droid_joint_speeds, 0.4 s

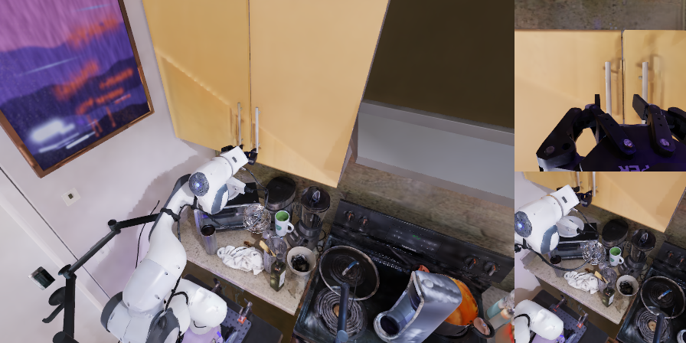R joints 3 -49 1 -131 3 156 -3, 464 22 731, 96 7 -27, -6 100 3, 50. Camera -270 -412 1354, 67 36 -66, 47 -88 0

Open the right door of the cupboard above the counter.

[0.00, 0.00, 0.01, 0.00, 0.00, -0.02, 0.00, 0.40]
